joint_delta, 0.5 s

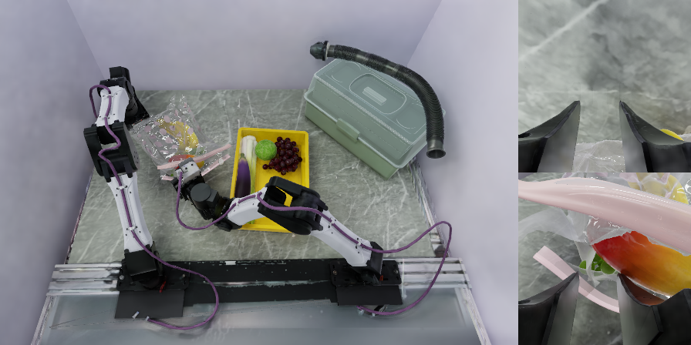R joints 70 141 85 52 32 1, 306 248 61, 80 60 -7, 60 -80 3, 38. L joints 12 144 131 -56 -7 -22, 530 428 41, 33 19 -92, 57 -82 4, 40. Camera -206 22 942, 51 -2 -86, -2 -100 1

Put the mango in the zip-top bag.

R510480500539511476499 L500494503456482482501
